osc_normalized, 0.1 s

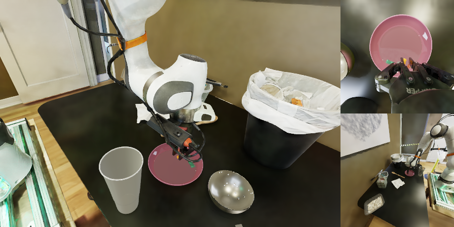R 456 -177 23, -3 2 -100, -10 99 2, 25. Camera 127 -486 497, 56 62 -56, 76 -65 5

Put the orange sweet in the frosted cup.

[0.002, 0.002, 0.003, 0.000, -0.002, 0.004, 0.44]
